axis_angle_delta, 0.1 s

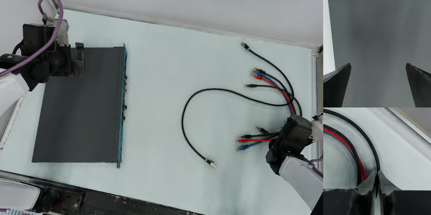R 365 -457 24, 50 -66 -56, -76 -64 7, 5. L 425 340 137, 59 21 -78, 19 -97 -12, 88. Camera 155 -39 752, 29 7 -95, 20 -98 -1

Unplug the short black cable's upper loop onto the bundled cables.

right position: 1.6 -0.2 1.3; rotation: 0.04 -0.99 0.11 4.6; gripper: 0.0
left position: 0.0 0.0 0.0
